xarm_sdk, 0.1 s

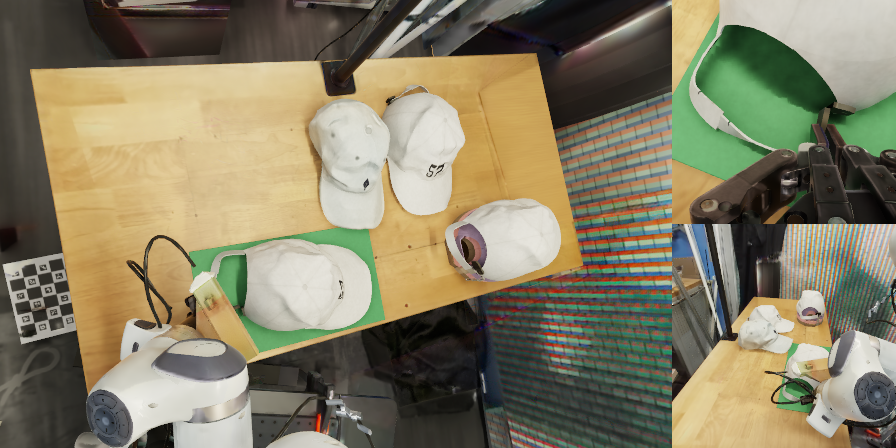R 350 152 22, 36 -45 -82, -76 -65 3, 3. Camera 383 292 886, 19 -35 -92, 15 -91 38
arm.set_servo_cartesian([349.9, 152.5, 21.6, 178.1, -35.1, -48.1])
arm.set_gripper_position(27)

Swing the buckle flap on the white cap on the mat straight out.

arm.set_servo_cartesian([355.6, 149.9, 24.9, 178.5, -35.2, -46.9])
arm.set_gripper_position(0)
